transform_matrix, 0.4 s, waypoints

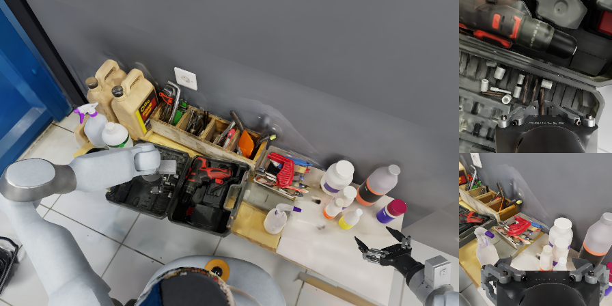R 297 -452 298, 74 31 -60, 38 -93 -1, 102. L 471 249 25, 0 0 -100, -99 -11 0, 12. Camera 22 -46 1209, 48 3 -88, 8 -100 1
right matrix: 0.561 0.376 0.737 0.297 0.220 -0.926 0.305 -0.452 0.798 -0.009 -0.603 0.298; gripper: 0.102
left matrix: 0.112 -0.994 0.004 0.471 -0.994 -0.112 -0.003 0.249 0.004 -0.004 -1.000 0.025; gripper: 0.012

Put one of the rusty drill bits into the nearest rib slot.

left matrix: 0.111 -0.994 0.003 0.470 -0.994 -0.111 -0.001 0.249 0.001 -0.002 -1.000 0.023; gripper: 0.000
